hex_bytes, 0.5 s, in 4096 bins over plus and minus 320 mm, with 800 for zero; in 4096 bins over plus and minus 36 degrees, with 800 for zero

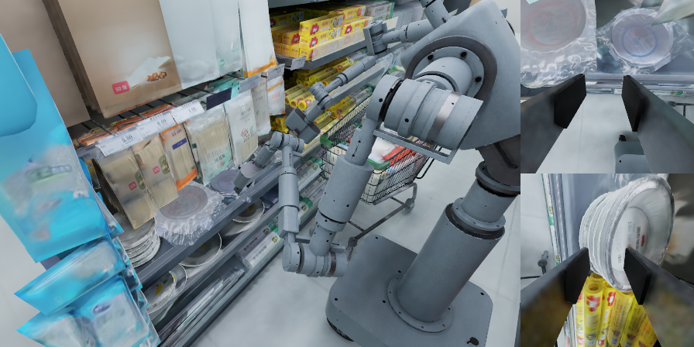R 129 728 1189, -46 83 30, -70 -55 46, 44. L -71 698 818, -38 87 32, 65 0 76, 46. Camera 850, 0 61 79, 100 0 0

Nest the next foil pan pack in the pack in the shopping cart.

7FC80781F7F78007FEB548008008008008008007D1
